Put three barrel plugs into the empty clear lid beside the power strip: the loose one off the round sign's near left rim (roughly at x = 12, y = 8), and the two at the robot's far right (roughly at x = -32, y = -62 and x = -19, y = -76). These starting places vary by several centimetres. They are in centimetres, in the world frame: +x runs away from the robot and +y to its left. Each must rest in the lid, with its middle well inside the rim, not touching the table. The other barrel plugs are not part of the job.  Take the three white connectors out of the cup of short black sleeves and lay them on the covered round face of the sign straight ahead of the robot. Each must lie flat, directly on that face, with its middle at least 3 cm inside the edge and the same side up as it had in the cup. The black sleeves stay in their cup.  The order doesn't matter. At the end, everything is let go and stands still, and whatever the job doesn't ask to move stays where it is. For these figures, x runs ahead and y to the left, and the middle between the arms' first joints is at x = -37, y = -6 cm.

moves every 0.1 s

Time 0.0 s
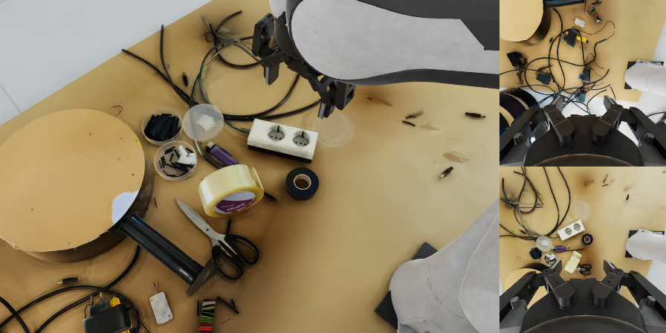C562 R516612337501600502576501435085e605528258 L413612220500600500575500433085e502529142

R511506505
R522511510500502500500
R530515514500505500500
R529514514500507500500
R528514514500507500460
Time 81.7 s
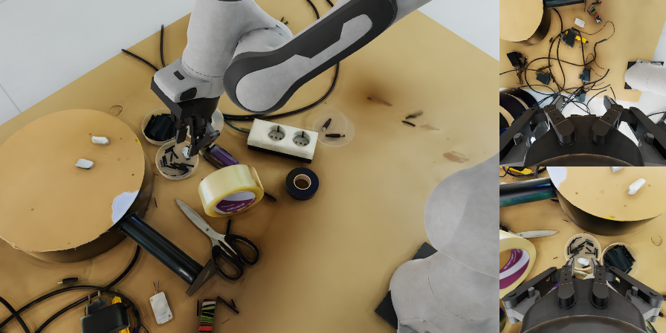C562 R465677357471592475435500576035e586568355 L413612220500600500575500433085e502529142

R494503497499497499500
R494503497499497500500
R495504498500497500500
R496504498
R496506499
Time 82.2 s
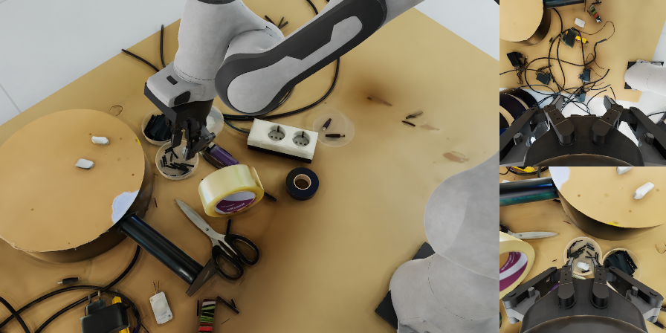C562 R463679355473593474432500573035e584569356 L413612220500600500575500433085e502529142

R498508500
R499506500
R498505500
R498504500
R498505500
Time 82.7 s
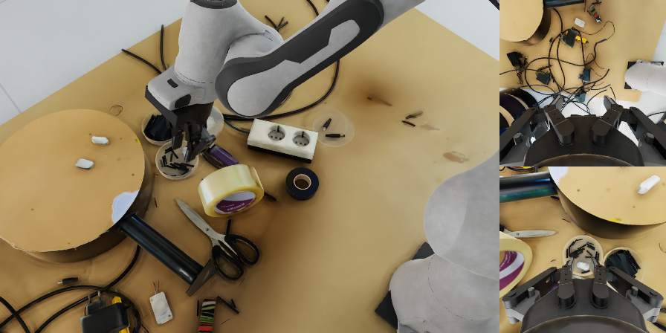C562 R463681355473593474432500573035e583570356 L413612220500600500575500433085e502529142

R498504500
R498504501
R498504500
R498504500
R498504500
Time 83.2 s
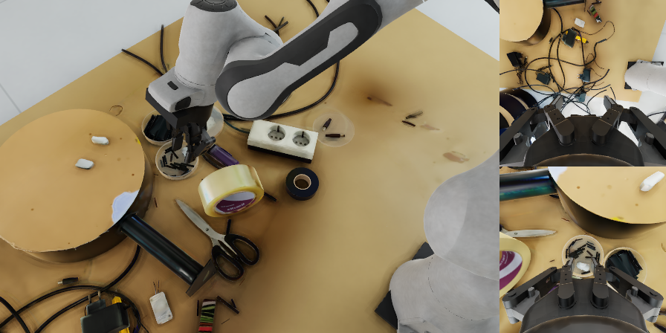C562 R463682355473593474432500573035e583571357 L413612220500600500575500433085e502529142

R498503501
R498504500
R498504499
R498504500
R498504500
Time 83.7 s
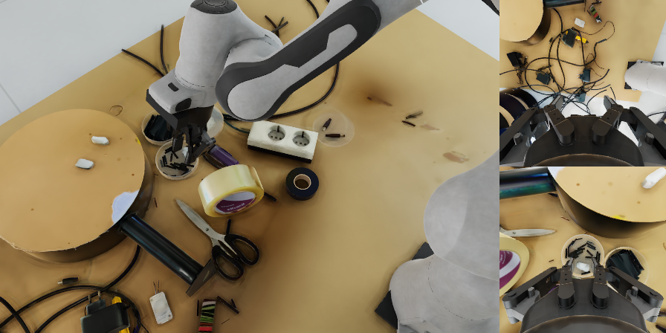C562 R463683355473593474432500573035e582571357 L413612220500600500575500433085e502529142

R498504500
R498504500
R499505500
R500500500
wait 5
R500499500
R500499500500500500465
R500499500500500500465
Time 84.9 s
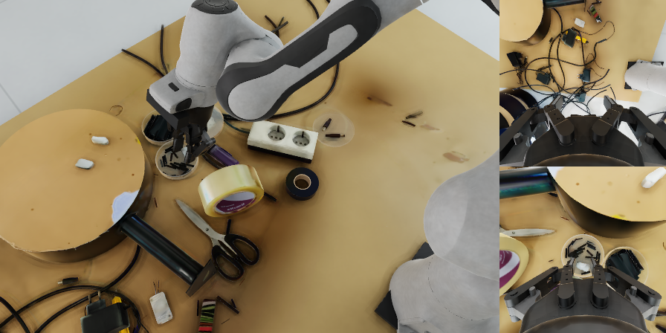C562 R462683355473593474432500573029e583571357 L413612220500600500575500433085e502529142

R500500499500500500469
R500500499500500500473
R500500500500500500473
R500500500500500500473
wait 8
R500487500500501500490
R500474500
R500464500500505499490
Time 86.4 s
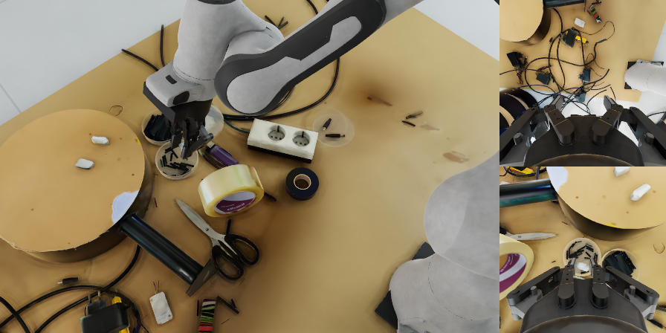C562 R462676356472593475434500575027e584568355 L413612220500600500575500433085e502529142

R500464499500507499490
R495468495500508500490
R491469492500508500490
R483474489500507500490
R478478486500507500490
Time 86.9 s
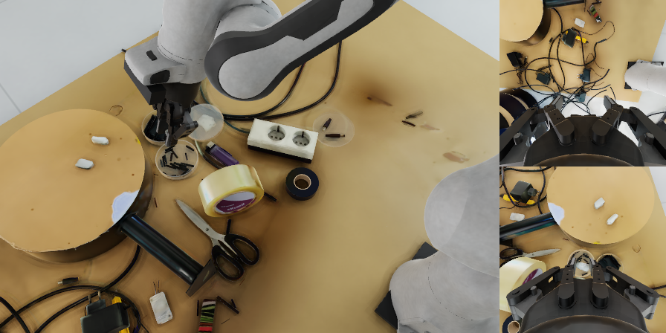C562 R457660352469593479445500583027e583559350 L413612220500600500575500433085e502529142

R474488484500508500490e476487491
R472493484500508500490e472488491
R470498484500508499490
R469500484500508499490
R472502486501507500490
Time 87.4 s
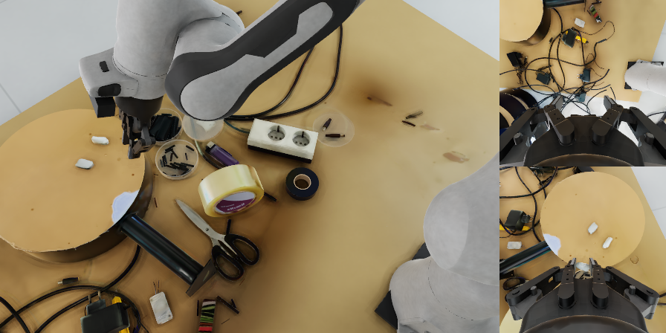C562 R441657343467593483457501590027e570554346 L413612220500600500575500433085e502529142

R477503488501506501490
R483503491501505500490
R486505494500504500490
R488506496
R490507497501502500490
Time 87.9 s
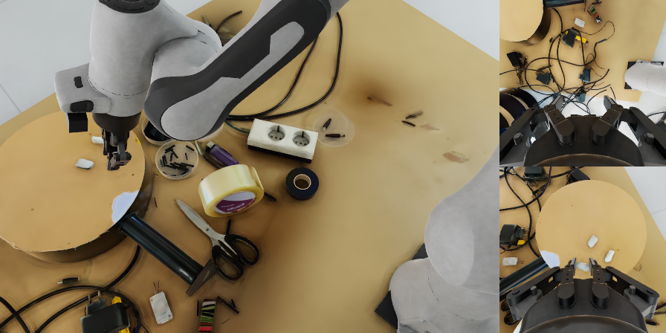C562 R434659339466593486463501593027e561554345 L413612220500600500575500433085e502529142

R492507497
R494504498
R497505500
R499507502
R499506501
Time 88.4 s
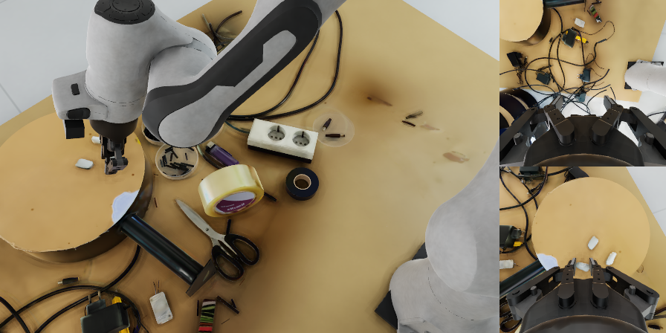C562 R432662338466593486464500593027e558555344 L413612220500600500575500433085e502529142

R498506500
R498506500
R498505500
R498503500500501500514
R499500501500501500510
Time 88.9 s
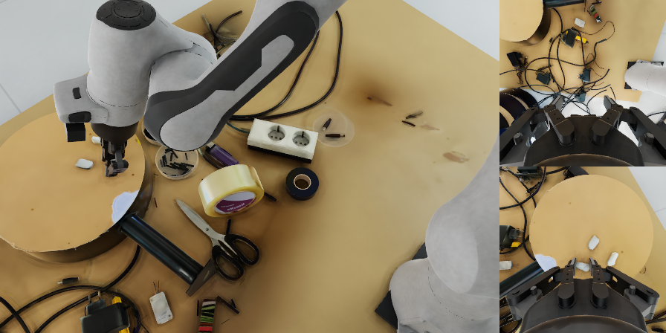C562 R432664338465593486465500594030e558556345 L413612220500600500575500433085e502529142

R499501501500500500510
hold
hold
hold
hold
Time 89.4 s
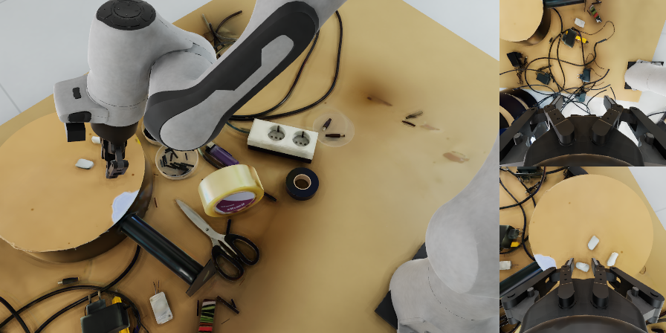C562 R432664338466593486465500594037e557556344 L413612220500600500575500433085e502529142

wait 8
R499491492500501501500
R498482484501502501500
R499484474503504502484
R499491469504506502484
R497499465504507504488
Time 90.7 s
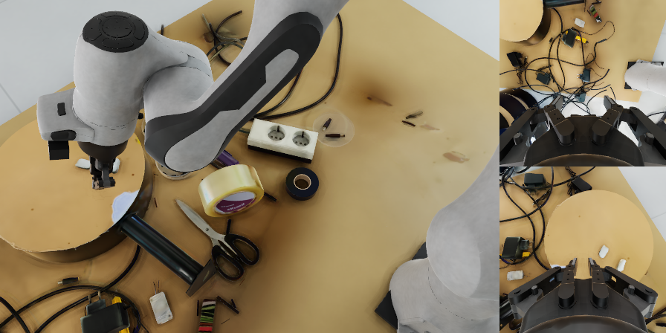C562 R429658327462592492471496596022e555549337 L413612220500600500575500433085e502529142

R496500468504507503500
R497500470505507503500
R497500469505507503500
R496500469505507504500
R496500469505507503500
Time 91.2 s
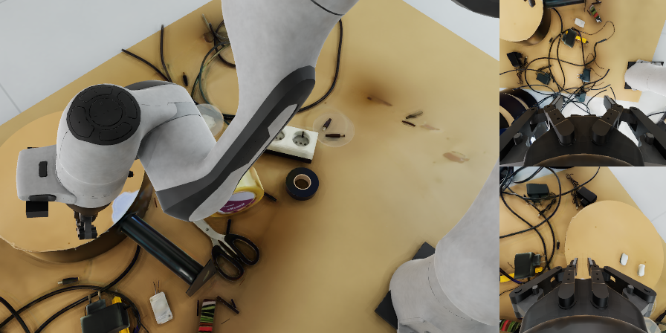C562 R426658309457590504483487598021e545540321 L413612220500600500575500433085e502529142

R496500470504507503500
R496499469504507503500
R496500471505507503500e488493469
R495502470505508503500e488496471
R494507470505508503500
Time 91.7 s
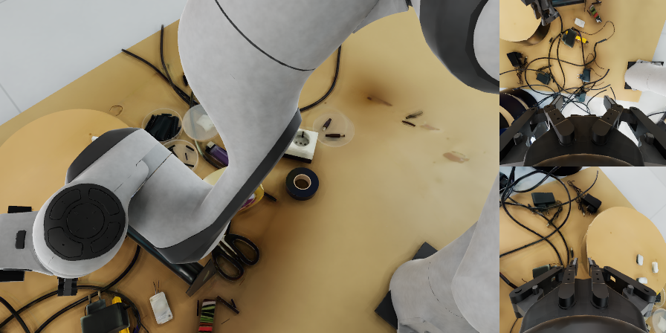C562 R423659292455587517497479598021e537537307 L413612220500600500575500433085e502529142

R493511474505507503500
R495509487503504502500
R495512494502503501500
R495515498502504501500
R494519493503504501500
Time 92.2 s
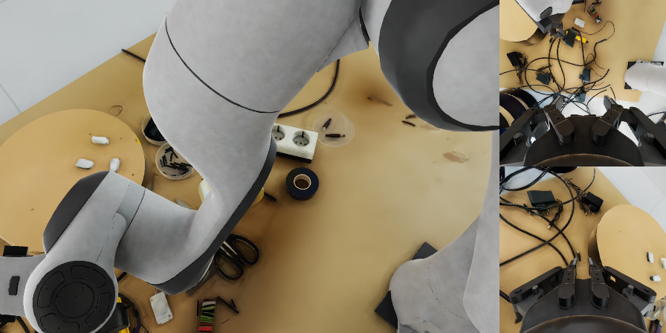C562 R421666286455585526506473596021e530541304 L413612220500600500575500433085e502529142

R495512493502502501500
R496506500
R498507504500501501500
R499510503
R498508500501501500500
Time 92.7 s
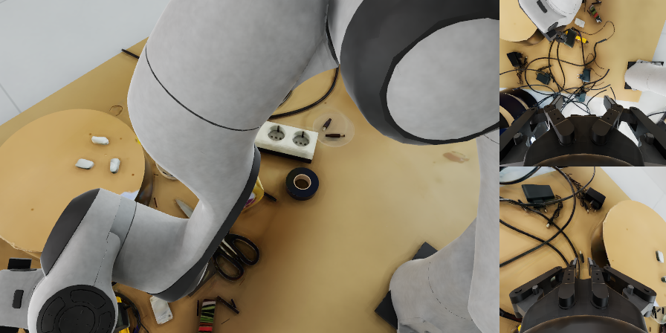C562 R419671285454584529508472596021e526545304 L413612220500600500575500433085e502529142

R498505501
R498506501501501500500
R499507501501501501500
R499505501
hold
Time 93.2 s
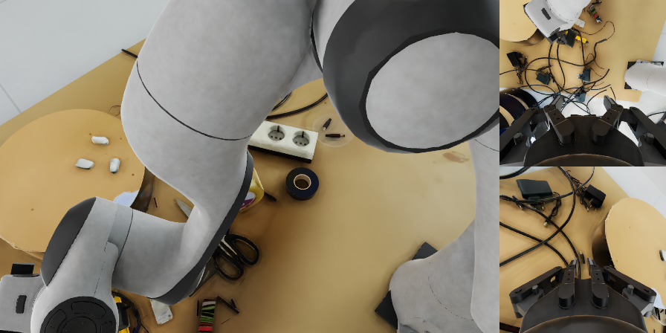C562 R419674285454583531510470595021e524547303 L413612220500600500575500433085e502529142

hold
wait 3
R500500501498508498500
R499500501496515496500
R497500500496517495500
R497502498496516496500
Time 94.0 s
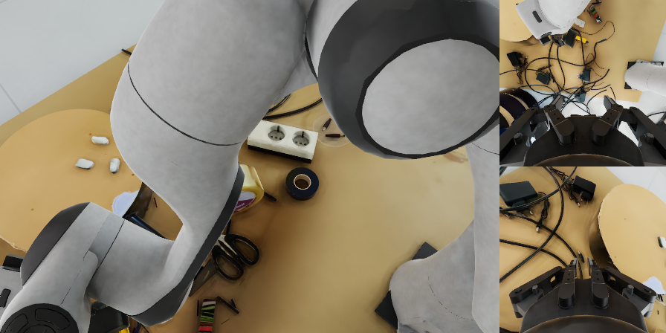C562 R418674286465587534528475593021e523548303 L413612220500600500575500433085e502529142

R498503501495516497500
R498502500495516497500
R498501500495516497500
R498501499495517497500
R497501499495517498532
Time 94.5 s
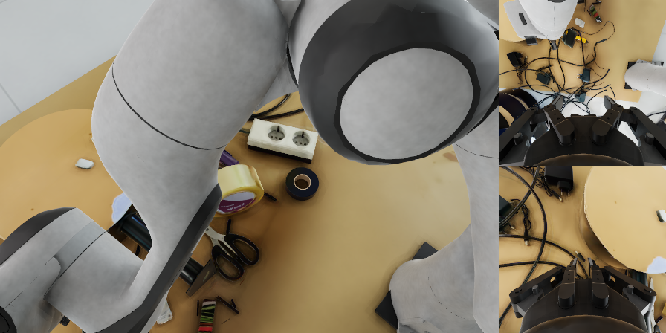C562 R417675287479591535555482582023e520551303 L413612220500600500575500433085e502529142

R497501500495516498532
R498502499494516499528
R499502500494517499519
R498501500495516499510
R498501500495516499500
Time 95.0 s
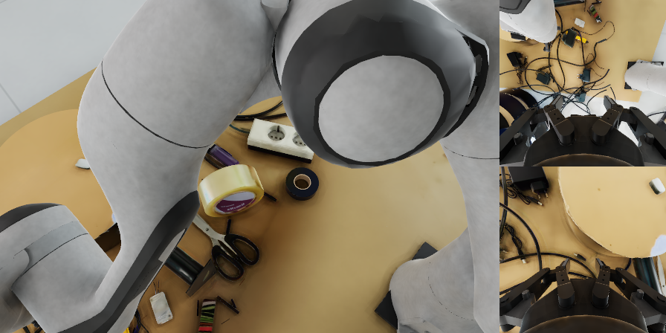C562 R416675287490595530577488563053e518554304 L413612220500600500575500433085e502529142

R498501499494517500500
R498502499494516500500
R498501500494516501500
R498501500494517501500
R498501499495516501500
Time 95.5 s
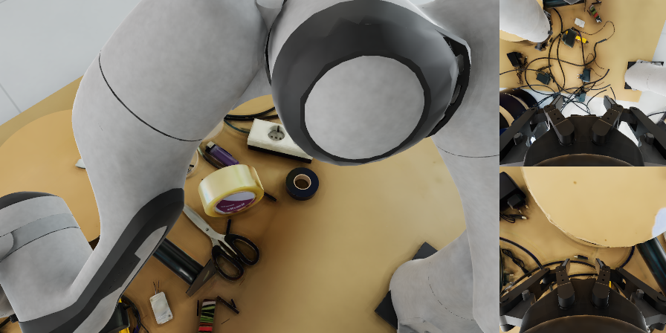C562 R415676287496597522593496536053e517556305 L413612220500600500575500433085e502529142

R497501499495516502500e498501498
R497502499496514502500
R496502501496511502500
R498501500498506500500
hold
